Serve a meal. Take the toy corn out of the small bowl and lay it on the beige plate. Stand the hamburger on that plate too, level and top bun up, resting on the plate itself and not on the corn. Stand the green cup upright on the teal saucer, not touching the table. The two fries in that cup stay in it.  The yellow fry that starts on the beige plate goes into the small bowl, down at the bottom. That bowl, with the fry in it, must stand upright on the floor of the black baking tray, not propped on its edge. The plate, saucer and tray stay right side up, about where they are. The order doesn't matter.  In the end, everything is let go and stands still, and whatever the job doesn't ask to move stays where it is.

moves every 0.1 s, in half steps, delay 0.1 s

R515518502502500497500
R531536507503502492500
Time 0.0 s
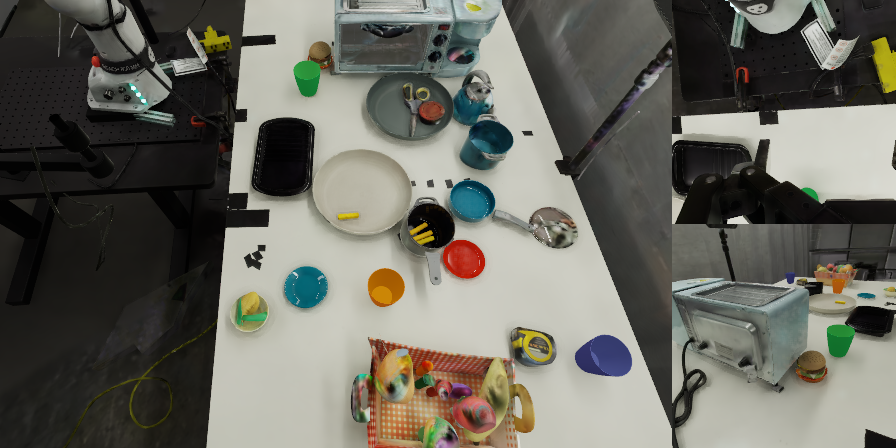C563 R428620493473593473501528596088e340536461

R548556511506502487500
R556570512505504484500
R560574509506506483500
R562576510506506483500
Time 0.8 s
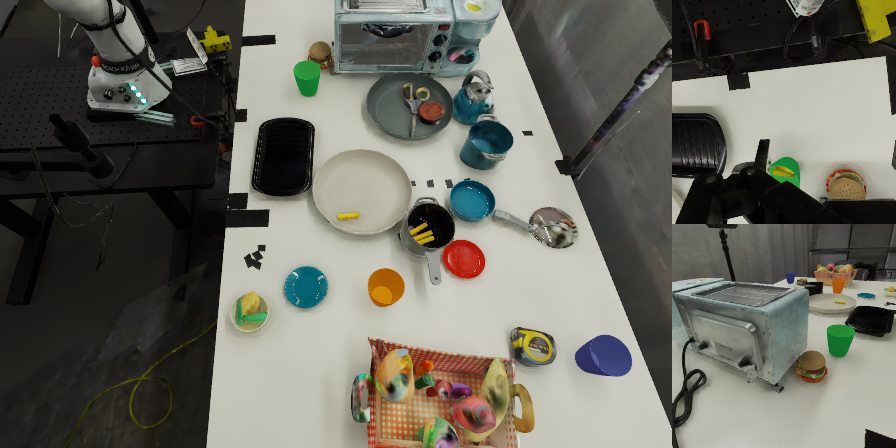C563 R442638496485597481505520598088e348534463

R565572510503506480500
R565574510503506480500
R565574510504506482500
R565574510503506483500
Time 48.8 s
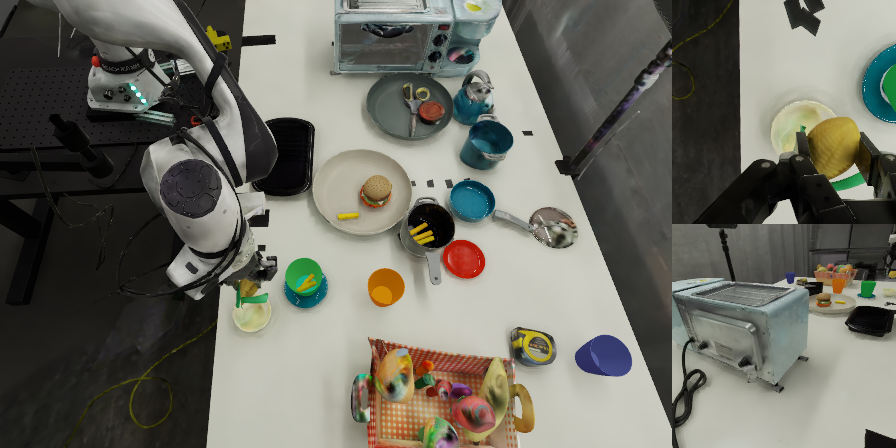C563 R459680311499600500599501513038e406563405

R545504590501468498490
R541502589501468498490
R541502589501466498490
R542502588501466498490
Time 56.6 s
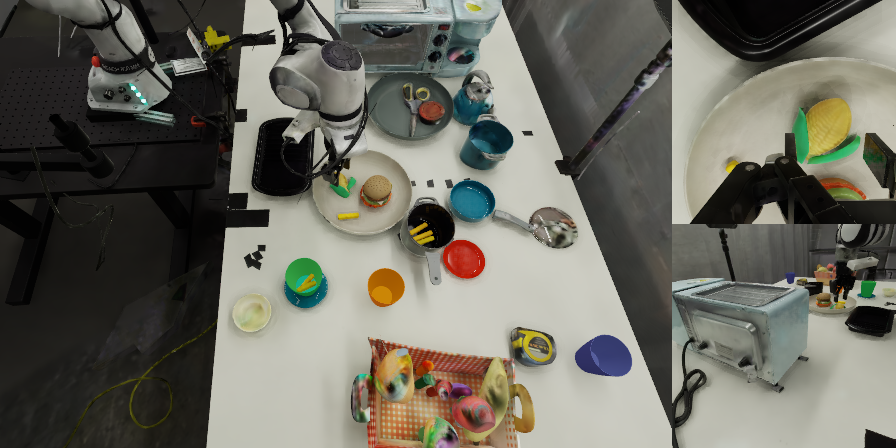C563 R503697385501600499546501589053e420559425

R517480435503452502488
R521494428503448502495
R522504445503462502495
R526512448503464502494
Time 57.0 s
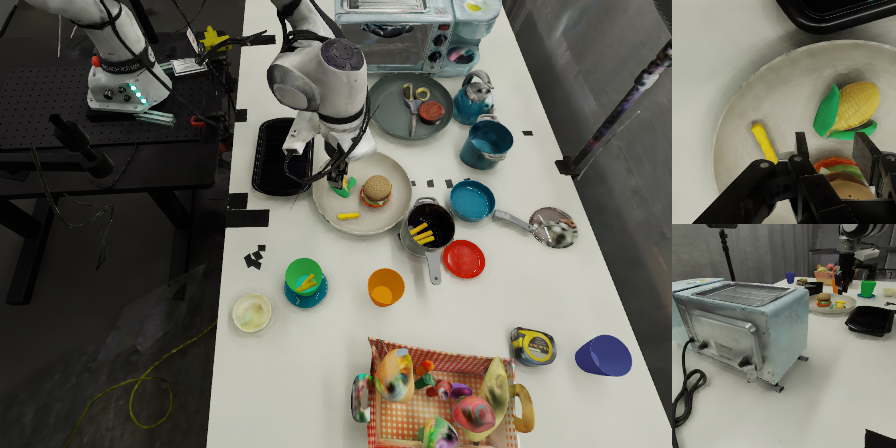C563 R503691377501600499526501597039e417558423

R528516451502464501494
R528516451502466501494
R524514461502476501500
R523514463501480503495
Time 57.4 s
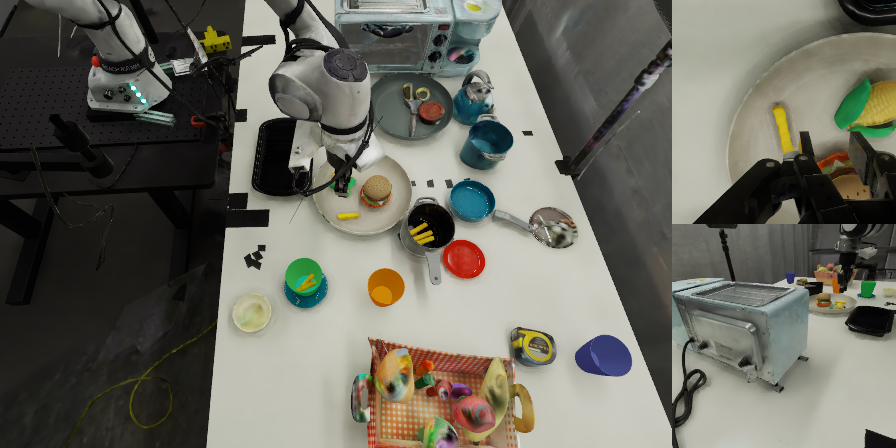C563 R505691371501600499509501600033e417560420

R521512466501480503495
R522512469502480501500
R520512468502482501500
R520512468503484502500
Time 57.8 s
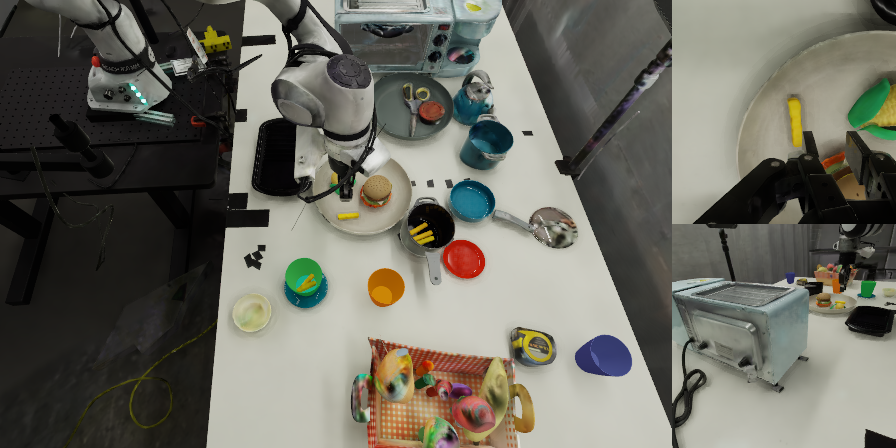C563 R506691368501600499499501600028e418562418

R518512467503484502500
R519512469502486501500
R518514476502490501500
R514514481502494501500
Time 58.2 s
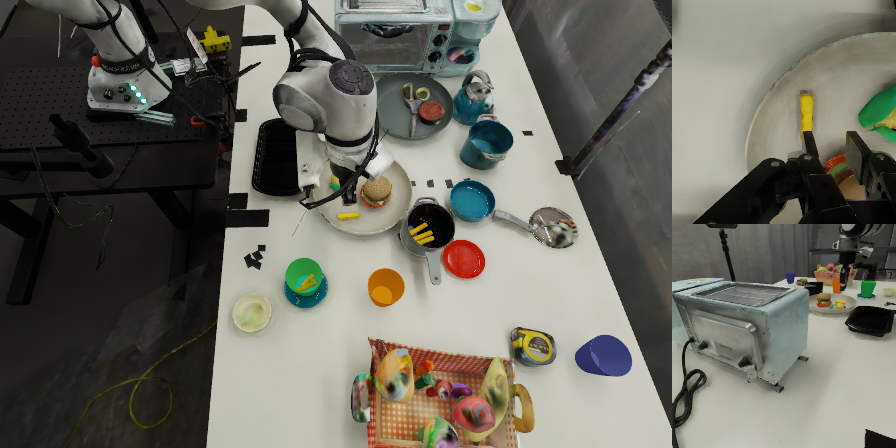C563 R507691365501600499492501600028e418563416

R514514485
R513512487
R513512487
R512512489
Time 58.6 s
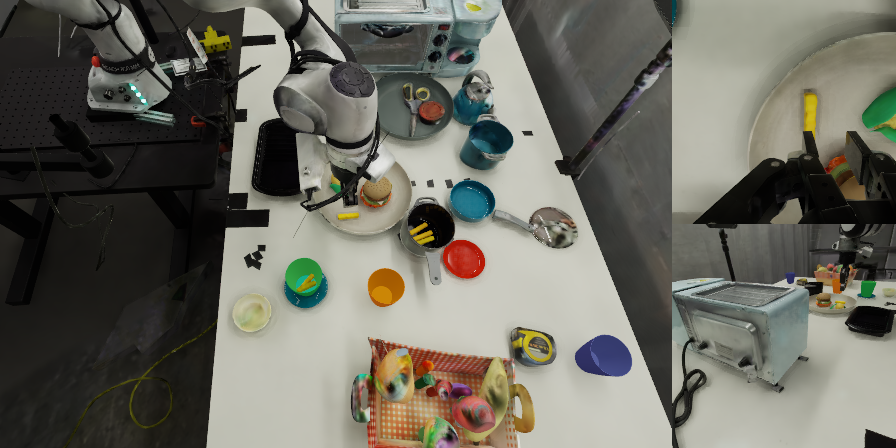C563 R507691364500600500490501600028e418564415

R512512489
R509510489
R506506494
R503500499
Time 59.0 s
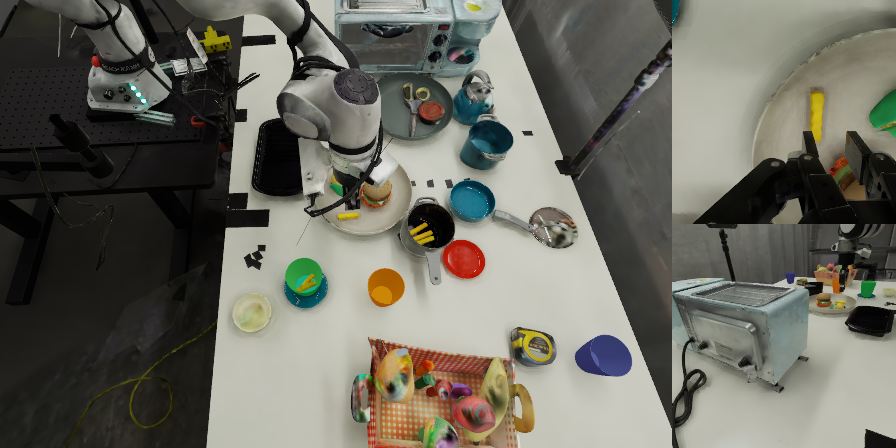C563 R508693363500600500489500599028e419566413

R501496503
R500496504
R498496503
R496496502
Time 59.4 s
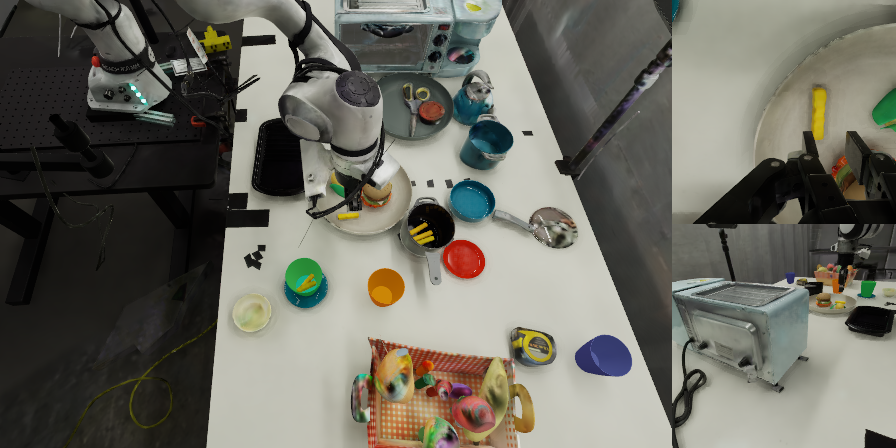C563 R509693363500600501489499599028e419567413

R496496502
R496496502
R496496502
R496496502
R496496502
R496496502
R496498502
R496498502
R496500502
R496500502
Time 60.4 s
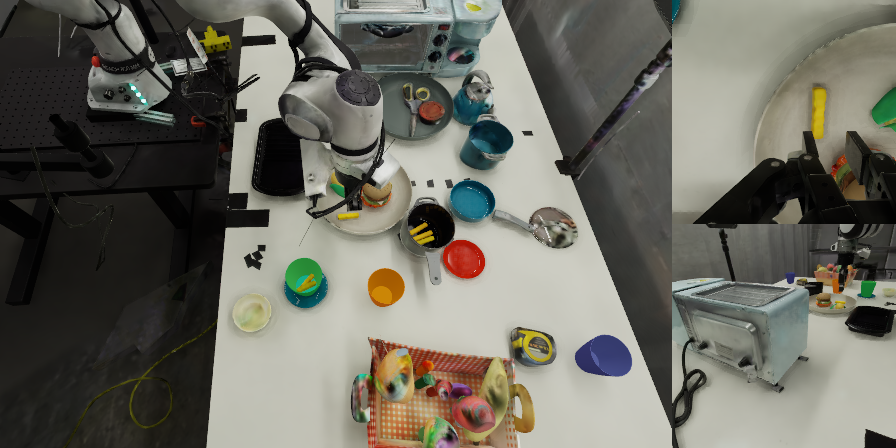C563 R509693363500600500489500599028e419567413

R496500502
hold
hold
hold
hold
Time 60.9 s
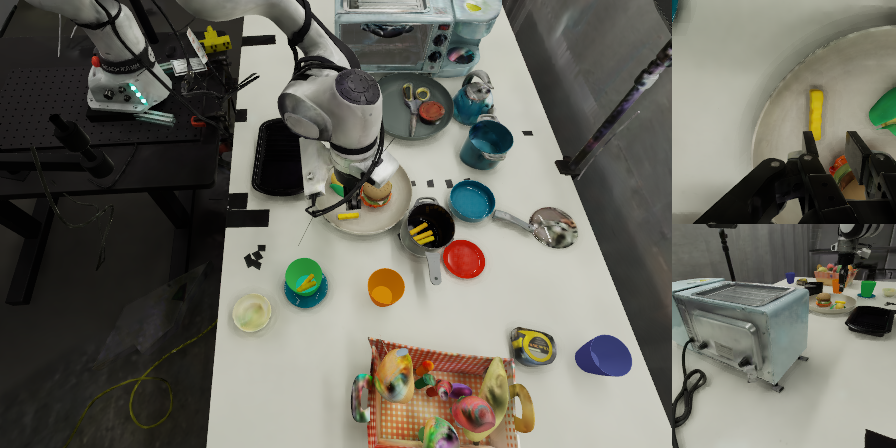C563 R508693363500600501490499599028e419567413

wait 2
R504524498
R506544499
R507544497
R512554496
R516556493
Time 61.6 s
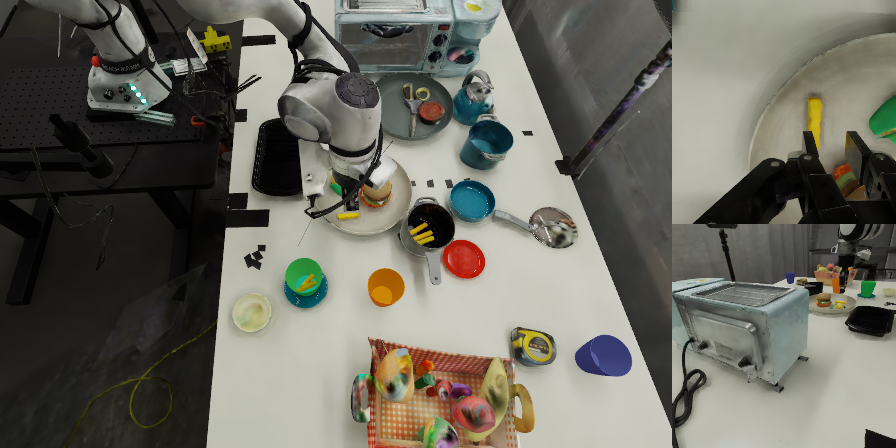C563 R507696364498600501490499599028e419568413

R519556493
R520552491
R522542490
R524536489
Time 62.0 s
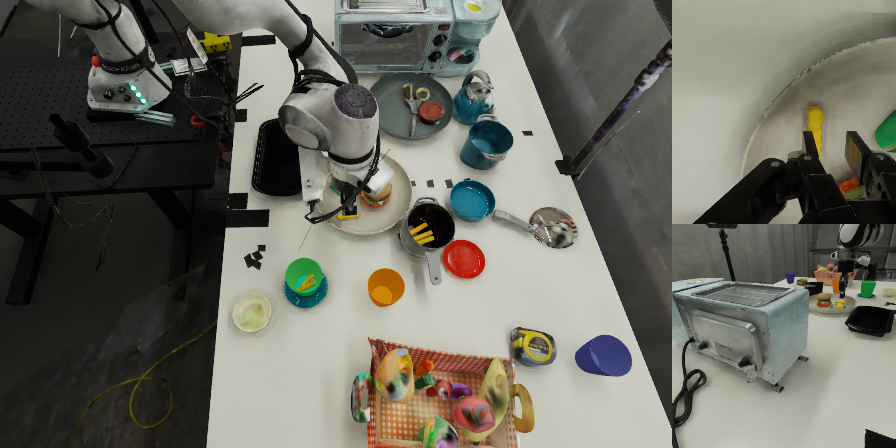C563 R506701364498600501490499599028e421570412

R524532489
R522532488
R522534488
R522536488
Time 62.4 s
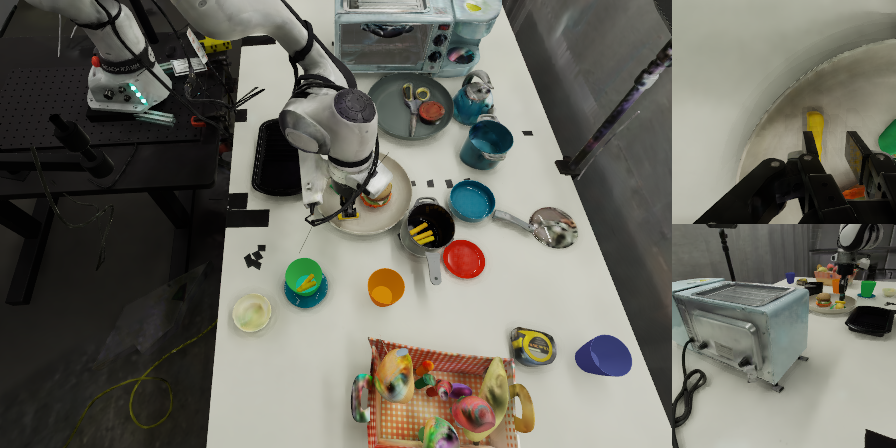C563 R506704365498600501490499599028e422572412

R522532488
R522526488
R525520487
R525516487
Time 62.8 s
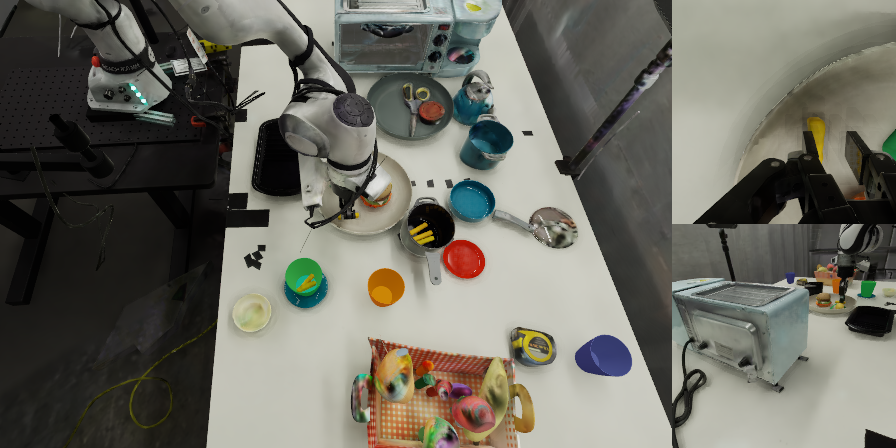C563 R506706365498600501490499599028e422573411

R525516487
R524516489
R521516489
R514514492
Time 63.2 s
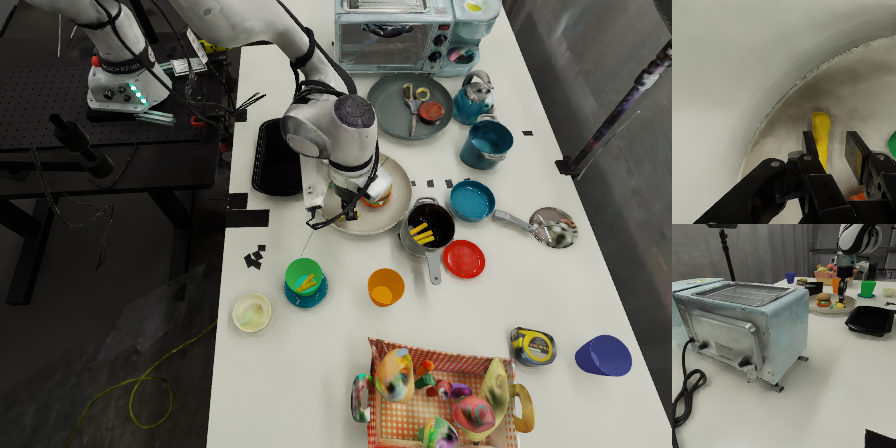C563 R507707364499600500490500599028e423574411

R508508495
R504502498
hold
R499494502
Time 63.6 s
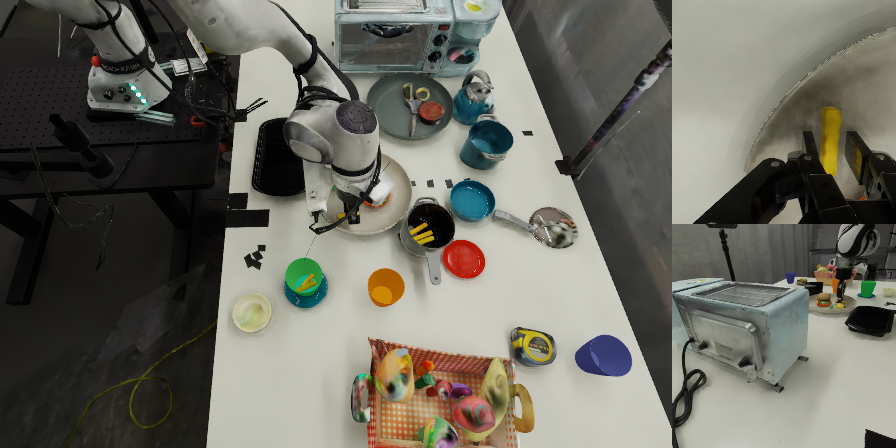C563 R509709363500600500490500599028e424576410

R498494503
R495496504
R495496504
R495496504
R495496504
R495496504
R495496504
R495496504
R495496504
R495496504
R495496504
R495498504
R496498502
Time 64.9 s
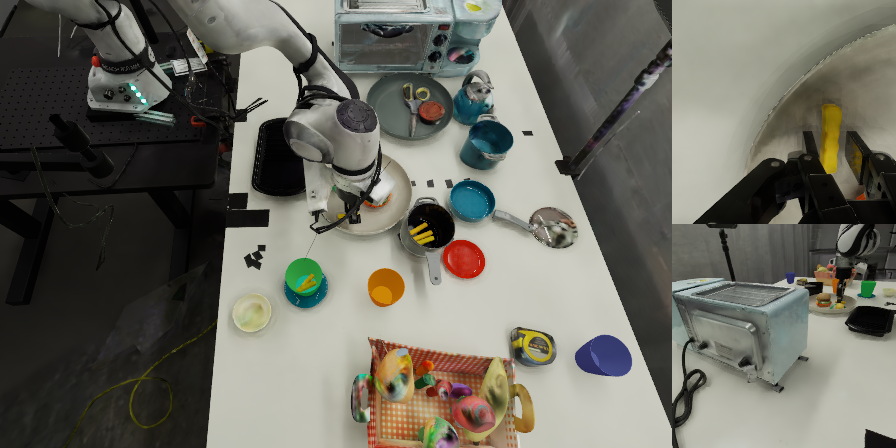C563 R509708363500600500490500599028e423576410

hold
hold
hold
hold
R500502500500500500472
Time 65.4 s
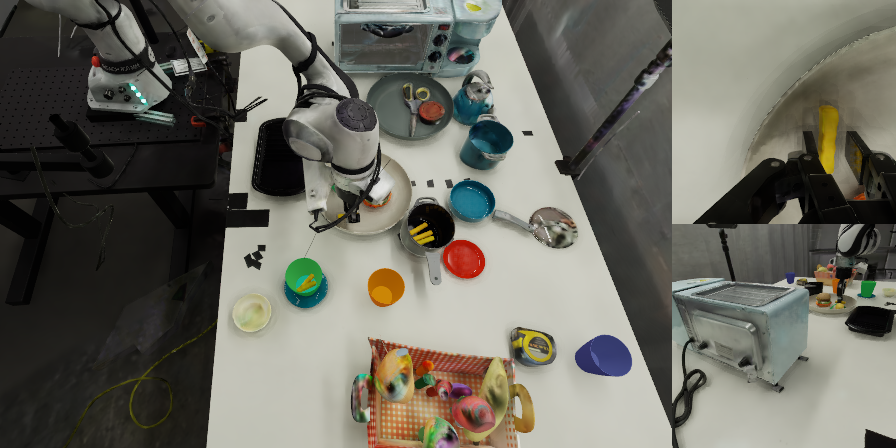C563 R509708363500600500490500599028e423576411

R500502500500500500472
R500502500500500500475
R500502500500500500485
R501502498500500500490
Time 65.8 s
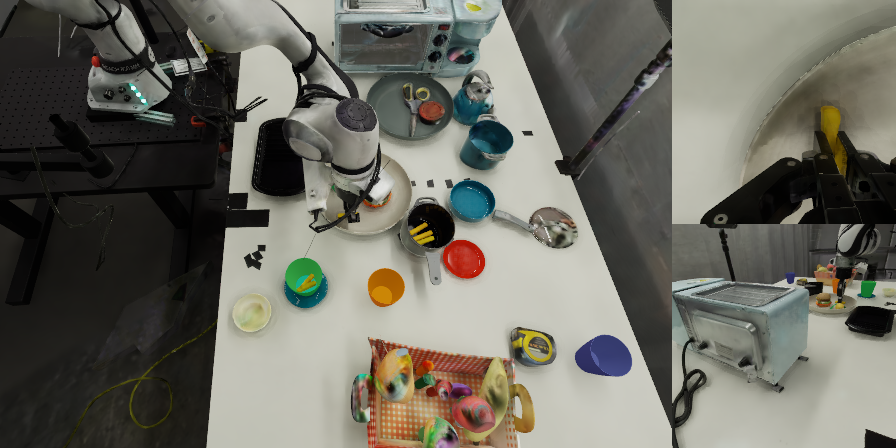C563 R509708363500600500490500599010e423575411

R501502498500500500490
R501480498500500500490
R501458498
R500436500
R497420501
R495436504
